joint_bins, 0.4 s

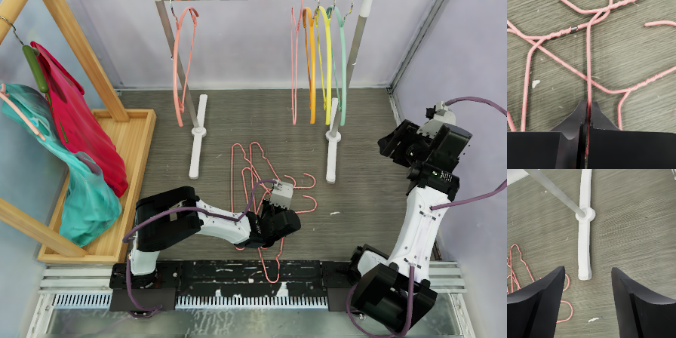R joints -31 55 55 -31 -28 7, 291 -377 258, 88 2 -47, -16 -93 -34, 49. L joints -77 113 57 5 -43 -41, 196 -86 19, 77 -29 -58, -34 -94 2, 3. Camera -169 -21 941, 49 1 -87, 0 -100 -1

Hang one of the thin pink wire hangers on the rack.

128 128 128 128 128 128 147 135 85 115 126 133 133 0
